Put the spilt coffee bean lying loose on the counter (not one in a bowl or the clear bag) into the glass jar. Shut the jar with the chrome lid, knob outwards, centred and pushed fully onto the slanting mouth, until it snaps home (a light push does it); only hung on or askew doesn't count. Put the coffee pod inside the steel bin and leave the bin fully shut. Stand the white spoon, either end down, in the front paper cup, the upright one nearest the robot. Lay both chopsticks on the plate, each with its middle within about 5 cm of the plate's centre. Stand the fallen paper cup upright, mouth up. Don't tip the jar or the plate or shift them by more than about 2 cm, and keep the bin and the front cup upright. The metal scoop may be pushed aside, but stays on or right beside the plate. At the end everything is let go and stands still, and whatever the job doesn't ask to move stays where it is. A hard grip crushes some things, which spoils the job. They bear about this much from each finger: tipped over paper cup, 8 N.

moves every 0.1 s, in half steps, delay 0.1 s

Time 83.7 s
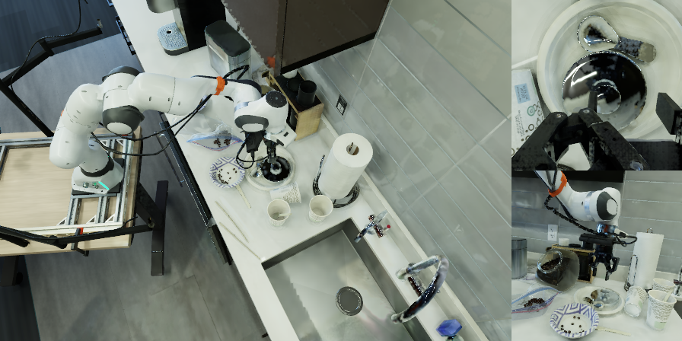C563 R518802424497600498493501600061e403708419

R521510491503496510500
R519510491503496510500
R516508492503496510500
R516508492503496510500
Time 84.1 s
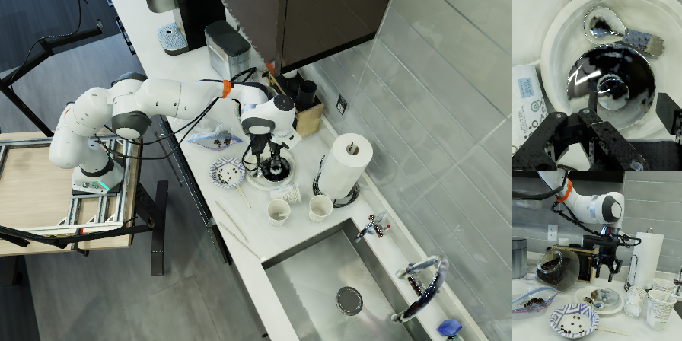C563 R521804422494600498494502600061e407714419

R516508492504496508500
R514506495504496508500
R507504498505494506500
R502500501505494506500
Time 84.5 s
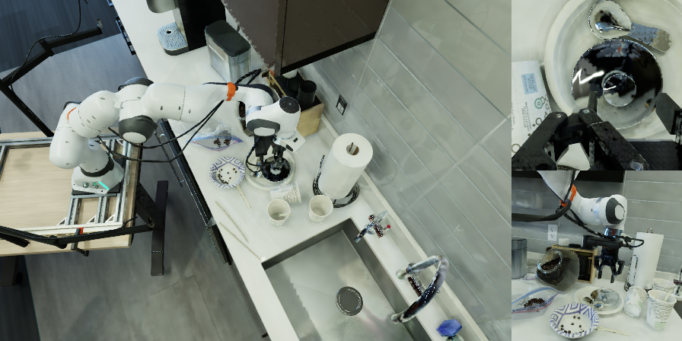C563 R523805421492600498494502600061e410719419

R498498503505494504500
R495496504505494504500
R495496504505494504500
R495498504505496504500
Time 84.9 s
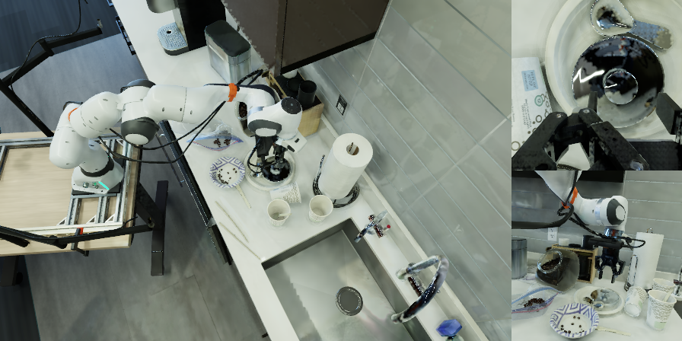C563 R524806420491600498493502600061e411721419

R496500505
R498502506
R498502506
R500500507
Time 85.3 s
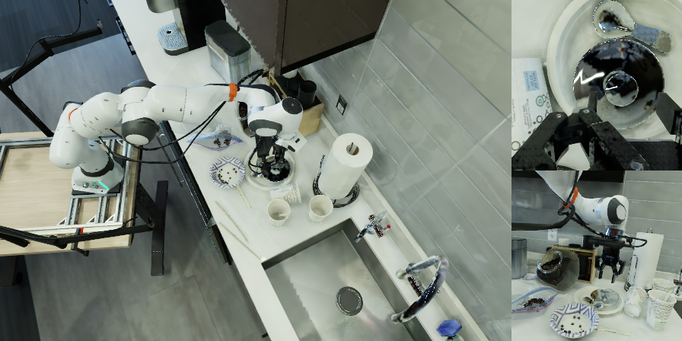C563 R524805420490599498492501600061e412722419

R498500506
R499498504
hold
hold
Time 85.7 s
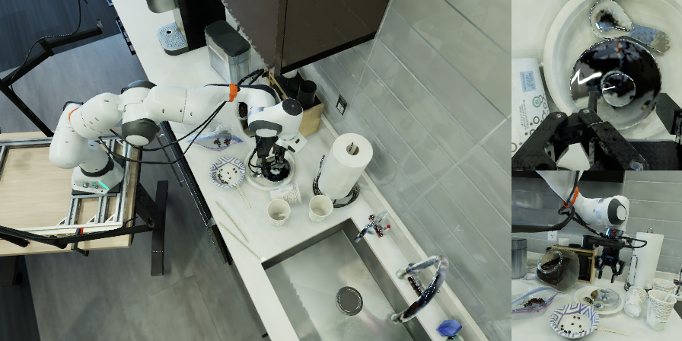C563 R524805421490599499492500600061e412722419

hold
hold
R504518501499500504500
R507538500
R513556502498500506500
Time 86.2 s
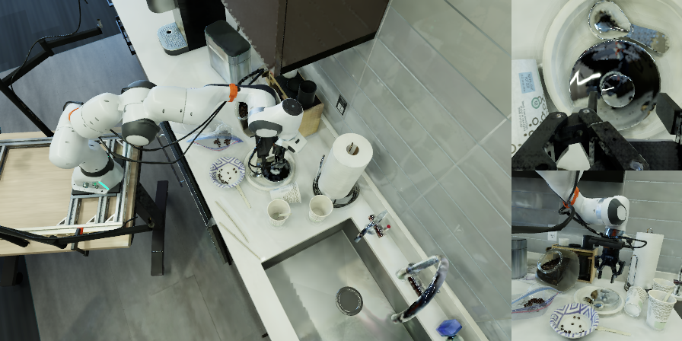C563 R523806421489599500492499600061e412723419

R516566502498500506500
R516554502
R516544502
R512534504
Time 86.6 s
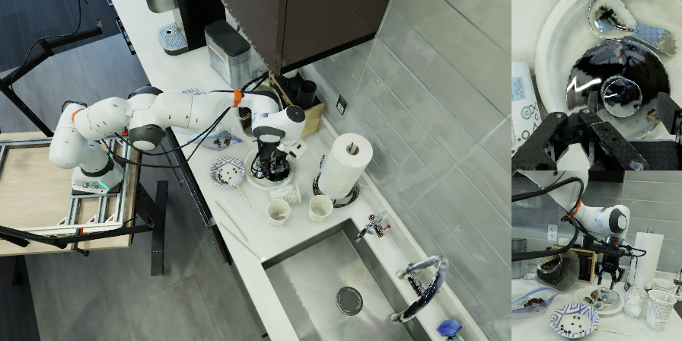C563 R524814421485599500492499600061e415730419

R509518504
R506516505e507520508
R505516504
R503518502
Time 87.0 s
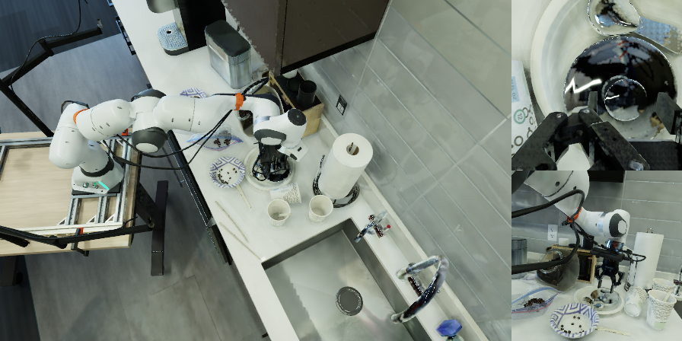C563 R525818421485599500492498600061e416733419

R503522502
R503526502e502510507
R503528502e502508507
R503524502
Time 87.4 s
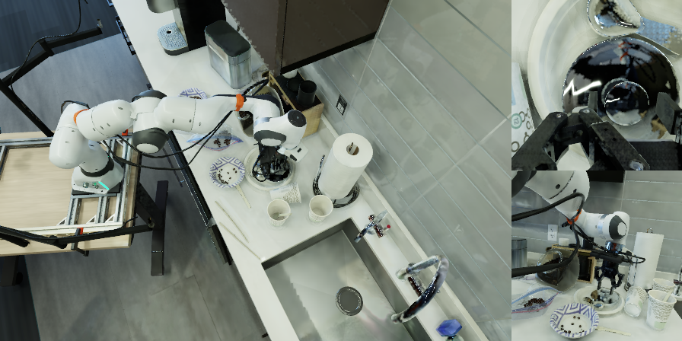C563 R524820421484599500492498600061e416734419

R503518502e501504506
R504510501e500502507
R504506501
R504506501
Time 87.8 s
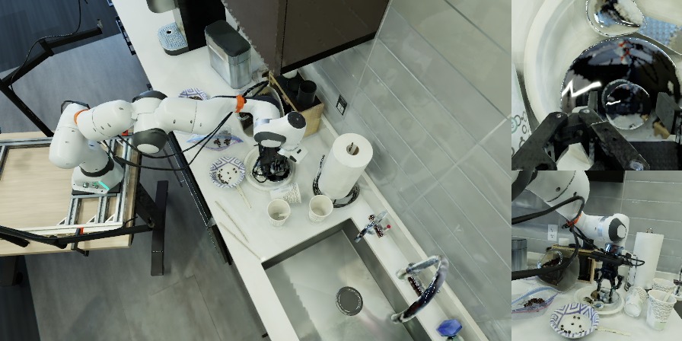C563 R524821421484599500492498600061e417735419

R504506501
R503506500
hold
hold
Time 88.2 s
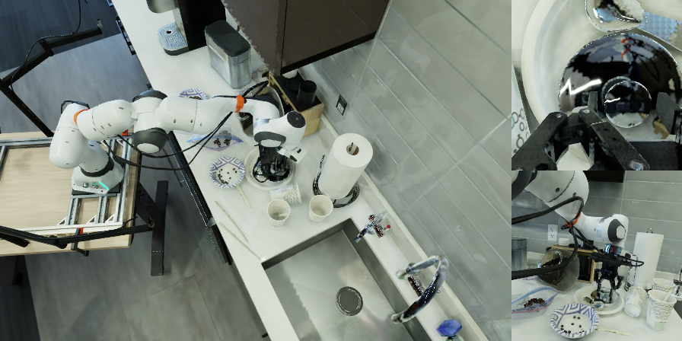C563 R525822421486599500492499600061e417734419

R497498498
R497496498
R497496498
R496496499
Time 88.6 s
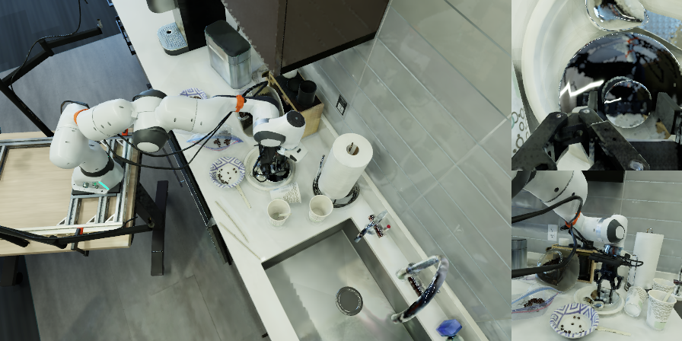C563 R525823421486599499492500600061e416734420

R497496500
R497496500e501506498
hold
hold
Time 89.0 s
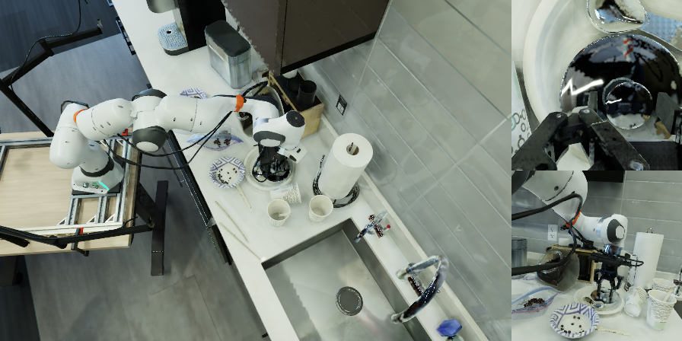C563 R525822421486599499492500600061e416734419

hold
hold
hold
R499502502500500503460
R499502502500500503460
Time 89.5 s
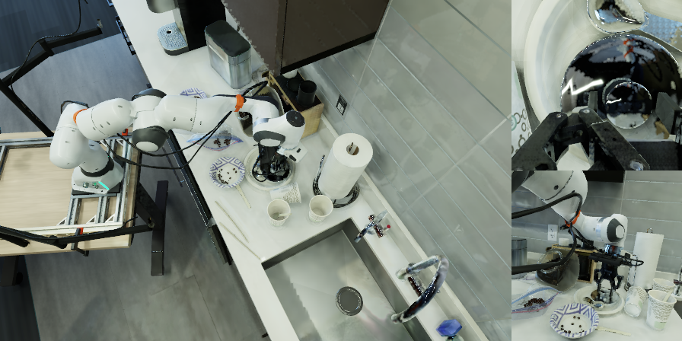C563 R525822421486599499492500600061e416733419

R500502500499500502460
R501502498499500502460
R501502498499500502460
R501502498499500502460
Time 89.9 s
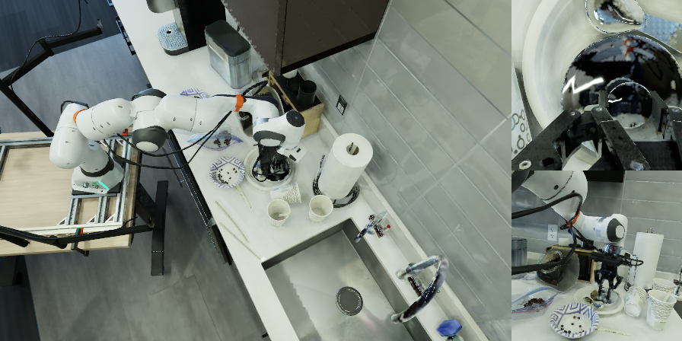C563 R524822421485599499492500600043e416733419

R504502498500500500460
R505502496
R506500495
R505500496
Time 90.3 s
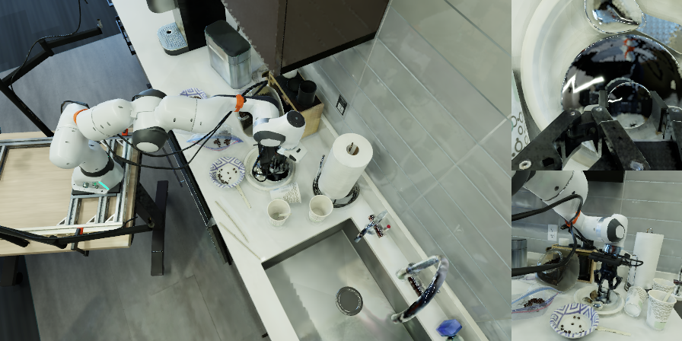C563 R524822421485599500492499600043e416734419

R504500498
R503478500
R502454501
R488430503498498493490
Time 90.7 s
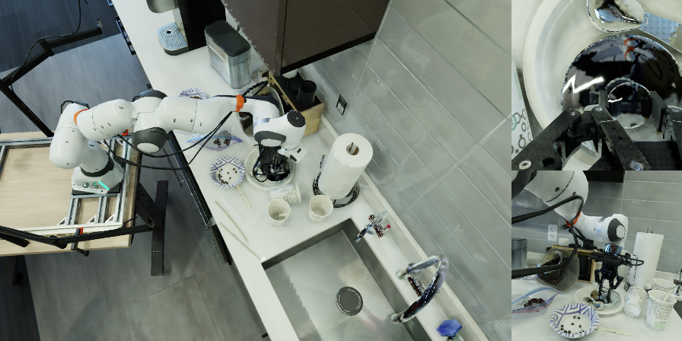C563 R525822421485599499492500600043e417734419

R474414508497498488490
R451412513497496478490
R441430514497496480490
R412436515497496478490
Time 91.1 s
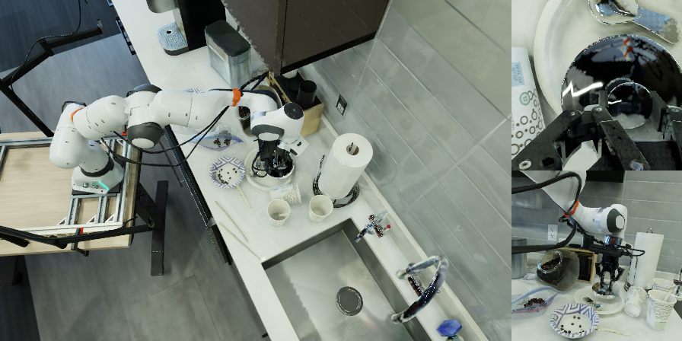C563 R527813421491600498491501600043e414728419

R391440514496496472490
R375438515495496466490
R357436517494496464490
R357468509495498479490
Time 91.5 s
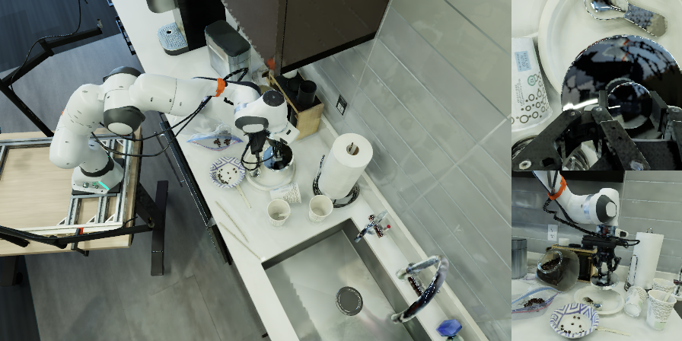C563 R525799425511599497487505599043e401706420

R343486509496498482490
R354484510496498475490
R369460513497498463490
R374442524498496462490
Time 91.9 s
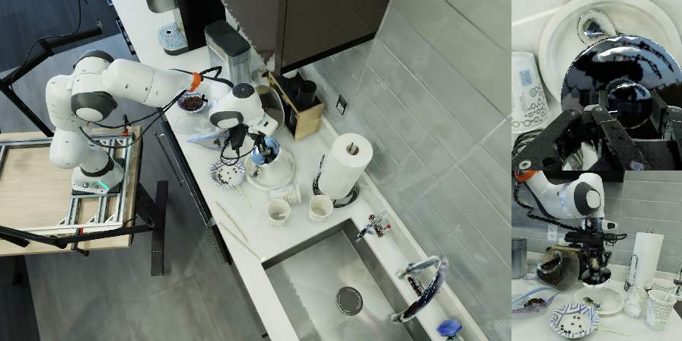C563 R511795427523597495485508599043e385691420

R373434531498494462490
R381440542500492466490
R389448550501490468490
R402460560503490472490
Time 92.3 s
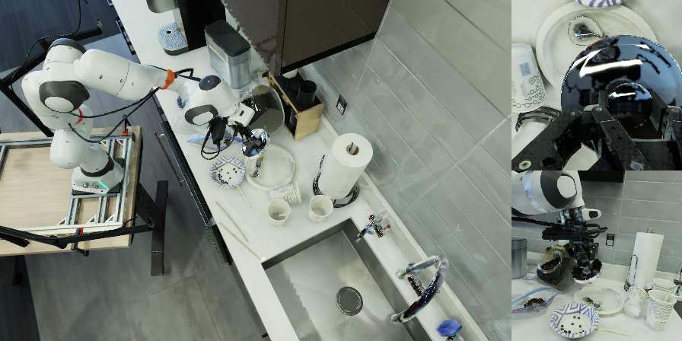C563 R500787433540592495482513597043e368682421

R413468565503488475490
R427476573503486480490
R437482576503486482490
R446486577503486485490
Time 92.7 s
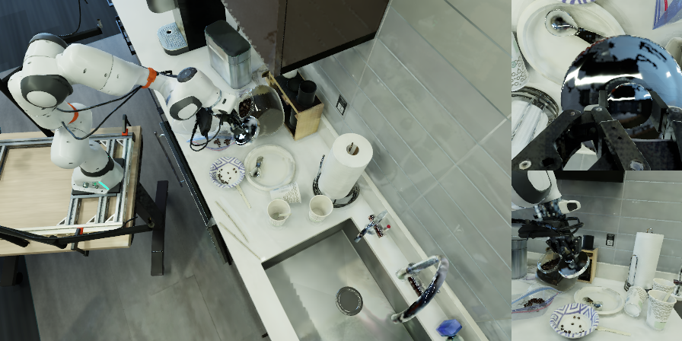C563 R491783445550587499475516596043e358678423

R451488578505486486490
R455488579504486488490
R457488575505486489490
R463490550504490491490
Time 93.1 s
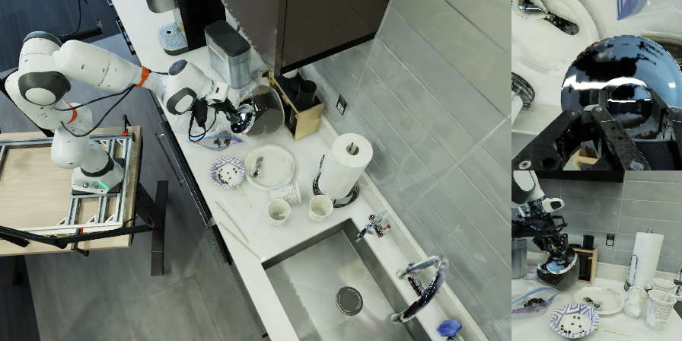C563 R488782457554584503468517593043e356678424

R465490544504492491490
R466490537504492491490
R468490536504494491490
R470492528505496494490
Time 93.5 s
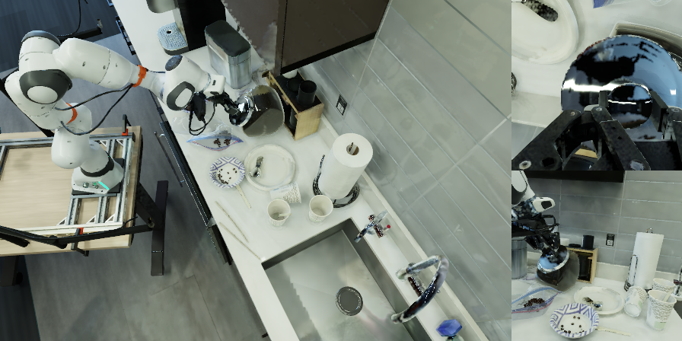C563 R485781467557582507462518591043e355678425

R472492522505496494490
R474492516506498495490
R475494514506498495490
R475494511505498496490
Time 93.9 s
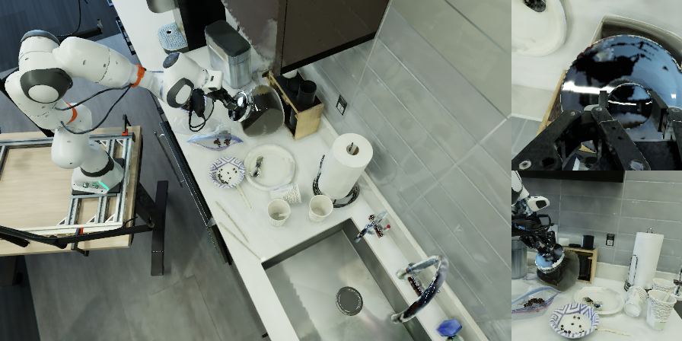C563 R484781472558581509459519589043e355678425

R475494511504498495490
R475494511504498495490
R476494512504498495490
R478494506505500496490
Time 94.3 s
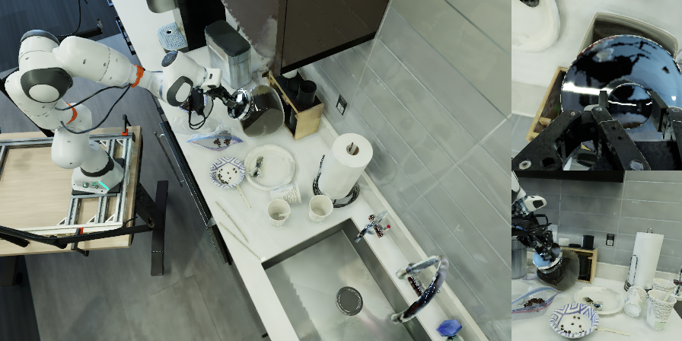C563 R483781475558580510457519588043e355678426

R480494500505500496490
R484494495505502496490
R483496493505502496490
R484496491505502496490
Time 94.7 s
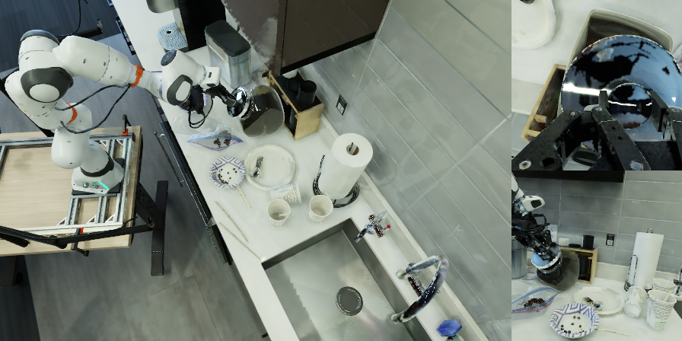C563 R483781477559580511457520588043e355678426

R484496491507502498490
R484496488
R487496488
R490494490
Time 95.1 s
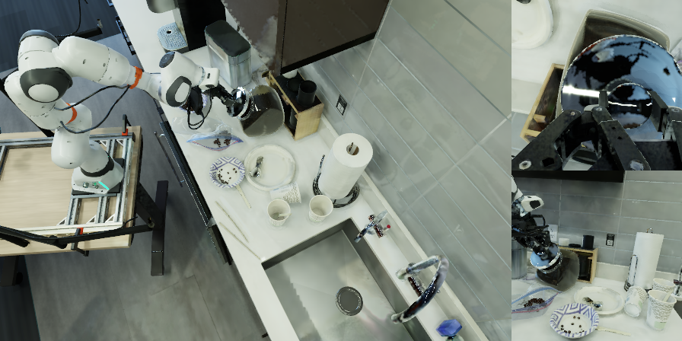C563 R482781477559579513457518588043e355678426

R495494494
R497496498
hold
hold
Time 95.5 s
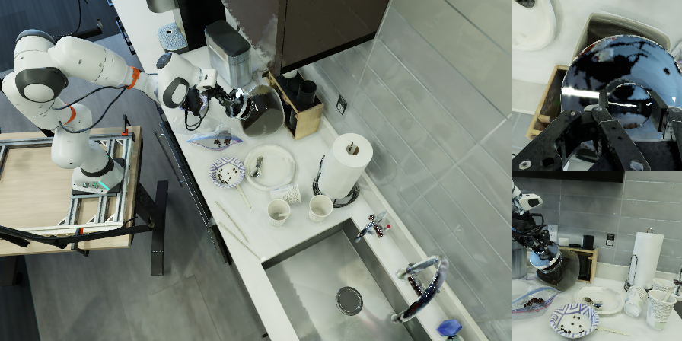C563 R480780475560579513458518589043e352677425

R502504504
R504504505
R504504505
R504504505
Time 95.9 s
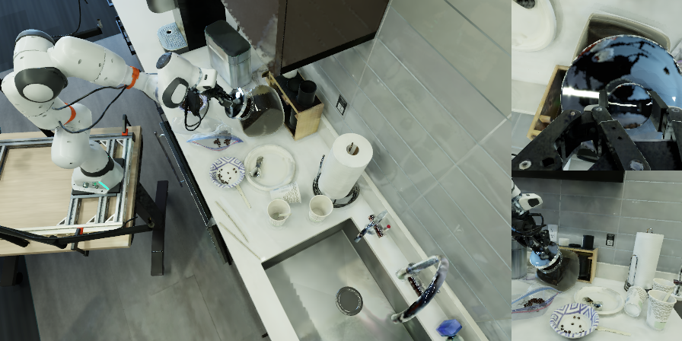C563 R480780475560579513458517589043e352677425

R504504505
R504504505
R504502505
R504502505
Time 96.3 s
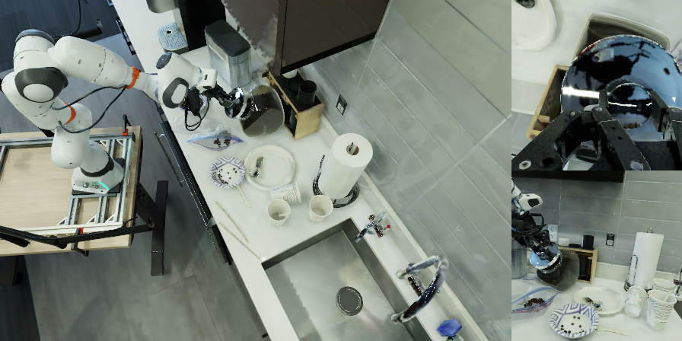C563 R480780475560579513458518589043e352677425

R505500504
R504498501
R504498501
R504498501
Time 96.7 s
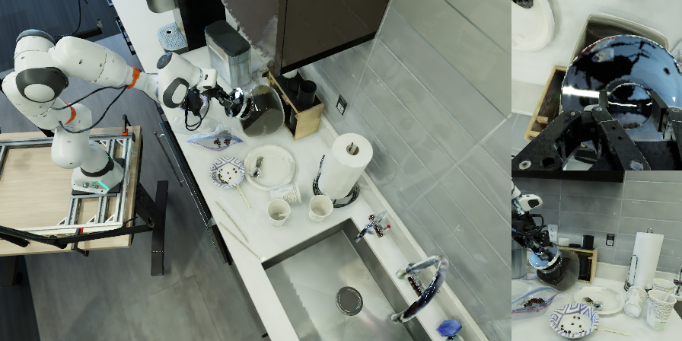C563 R480780476560579513457518589043e352677425

hold
hold
hold
hold
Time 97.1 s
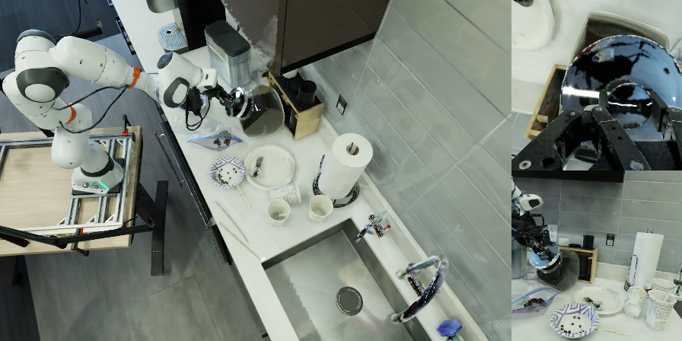C563 R481780476560579513458517589043e353677426

hold
R507508500
R516514502
R524520505
R530524507
R529522504
R527520500
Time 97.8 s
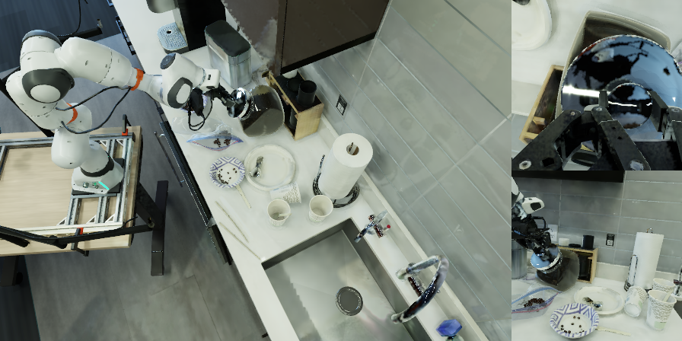C563 R483783477559579513457518588043e357678426

R526516499
R521514498
R520512500
R520512500
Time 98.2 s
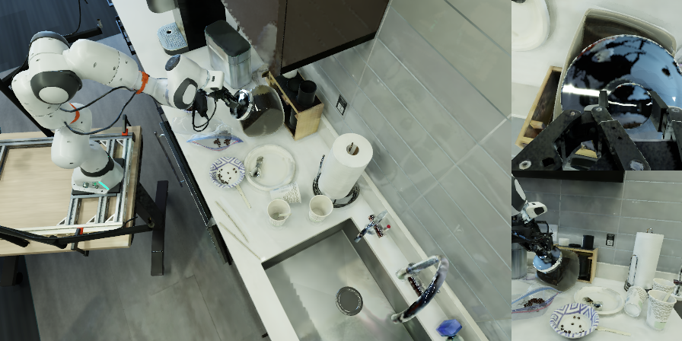C563 R485785478559580513457518588043e361679426

R520512500
R520512500
R520514500
R519514501
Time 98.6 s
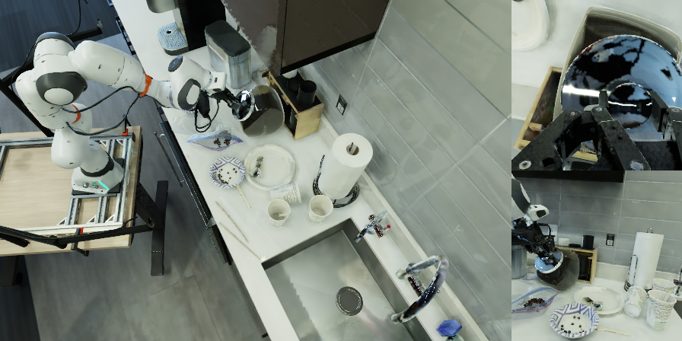C563 R487787478559580513457518588043e364680426

R515510503
R513506502
R509504501
R509504501
